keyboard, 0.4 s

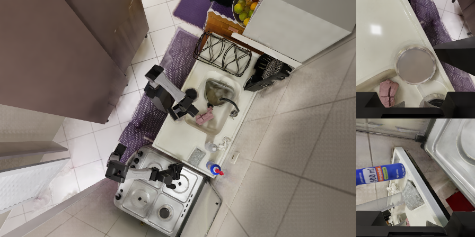R 20 1317 -193, 82 56 11, -55 83 -8, 40. L 49 1268 200, -17 98 -12, -56 1 83, 37. Camera 1466, 0 99 10, 100 0 0

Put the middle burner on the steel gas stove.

R> a11 r4 w104 i1 q13 l3 z2
